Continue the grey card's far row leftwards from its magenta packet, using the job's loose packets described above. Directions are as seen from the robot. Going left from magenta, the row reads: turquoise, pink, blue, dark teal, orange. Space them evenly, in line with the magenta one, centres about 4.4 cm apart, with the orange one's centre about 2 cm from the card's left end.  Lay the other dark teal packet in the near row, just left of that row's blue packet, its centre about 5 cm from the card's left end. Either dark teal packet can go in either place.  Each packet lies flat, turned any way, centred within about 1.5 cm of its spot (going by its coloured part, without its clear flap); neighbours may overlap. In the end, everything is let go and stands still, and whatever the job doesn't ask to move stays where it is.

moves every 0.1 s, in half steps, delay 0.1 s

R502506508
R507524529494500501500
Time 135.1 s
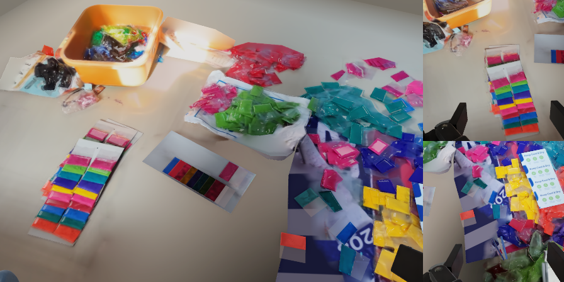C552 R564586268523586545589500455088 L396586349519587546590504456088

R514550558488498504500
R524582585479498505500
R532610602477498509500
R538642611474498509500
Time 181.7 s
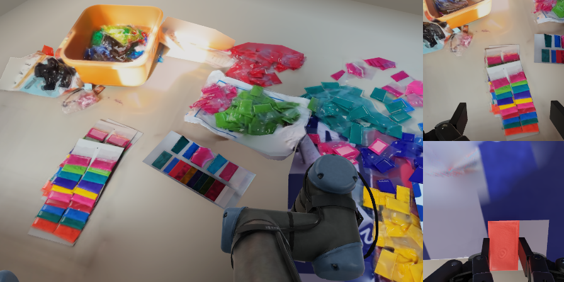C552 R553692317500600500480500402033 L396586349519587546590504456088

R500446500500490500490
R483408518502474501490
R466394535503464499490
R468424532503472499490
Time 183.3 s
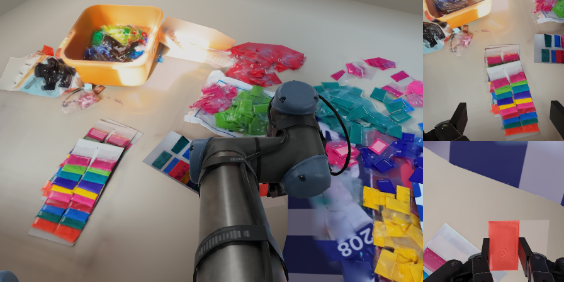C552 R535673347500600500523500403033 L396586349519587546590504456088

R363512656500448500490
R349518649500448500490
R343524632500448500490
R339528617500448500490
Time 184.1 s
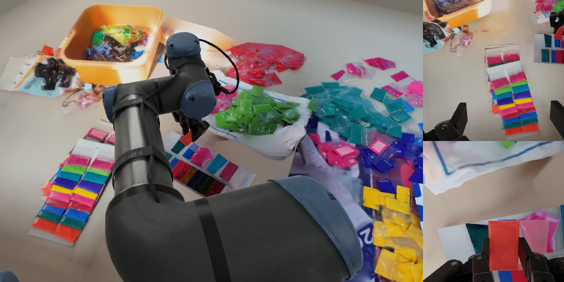C552 R482681393500600500576500435033 L396586349519587546590504456088

R416522530500474500490
R447514517500484500490
R474506506500494500490
R492502502
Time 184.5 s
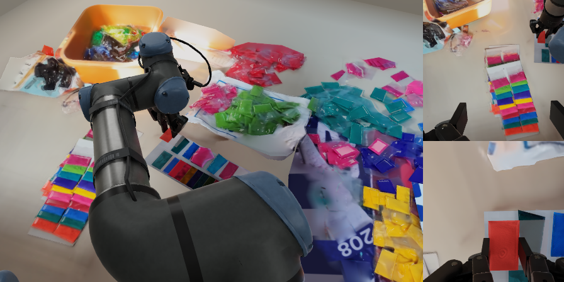C552 R468684398500600500584500446033 L396586349519587546590504456088

hold
hold
hold
R500514500
R500526500
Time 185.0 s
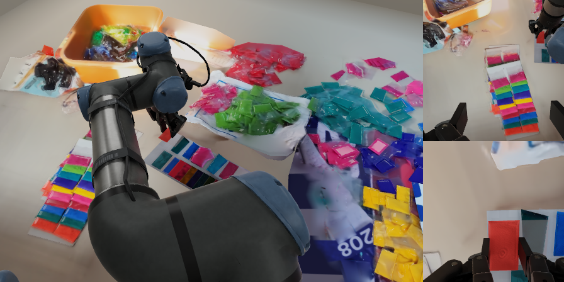C552 R468684398500600500584500446033 L396586349519587546590504456088

R500534500
R501524498
R501516498
R501512498
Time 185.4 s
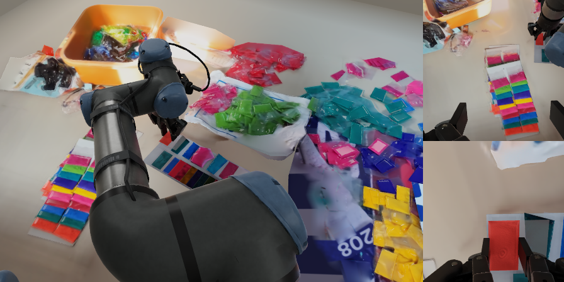C552 R468689398500600500584500446033 L396586349519587546590504456088

R500508500500498500518
R500504500500498500518
R500466500500500500540
R500432500500500500540
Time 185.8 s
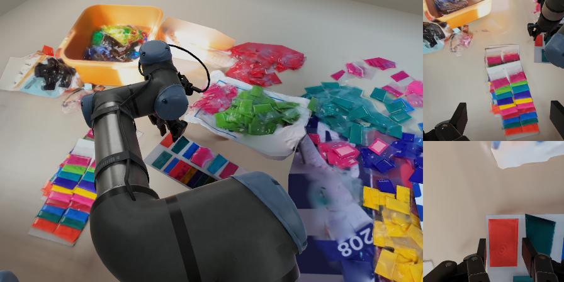C552 R468689398500600500585500447046 L396586349519587546590504456088

R514406476500500500536
R527406453500500500523
R539410432500500500510
R538410434
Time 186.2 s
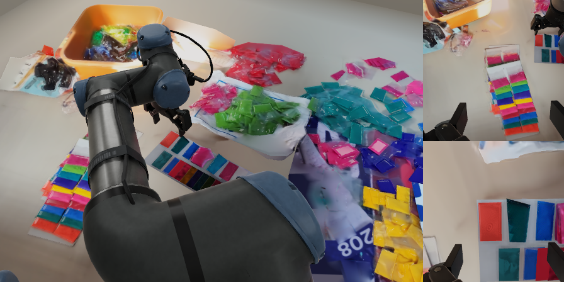C552 R471675393500600499584499447088 L396586349519587546590504456088

R539412432
R538410434
R541412433
R540410435
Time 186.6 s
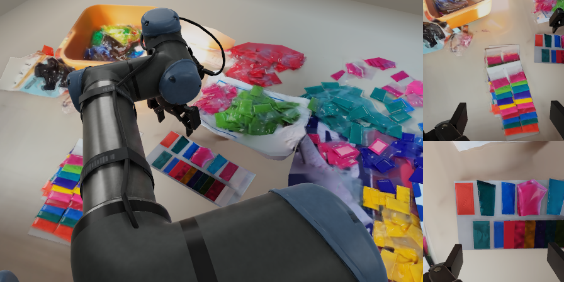C552 R478659381500600499585500447088 L396586349519587546590504456088

R527442458
R511474481
hold
hold
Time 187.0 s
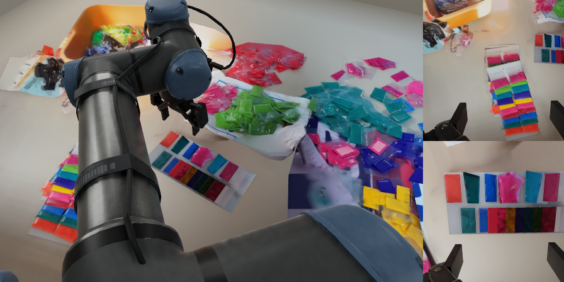C552 R482650374500600500585500447088 L396586349519587546590504456088

hold
hold
hold
hold
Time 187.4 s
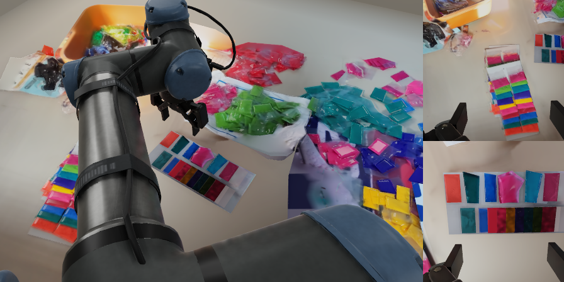C552 R482650374500600500585500447088 L396586349519587546590504456088

hold
hold
hold
hold
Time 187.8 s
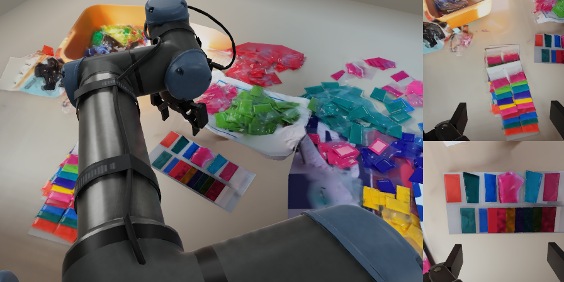C552 R482650374500600500585500447088 L396586349519587546590504456088

hold
hold
hold
hold
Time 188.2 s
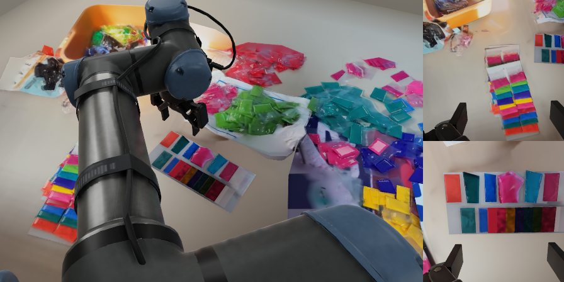C552 R482650374500600500585500447088 L396586349519587546590504456088

done
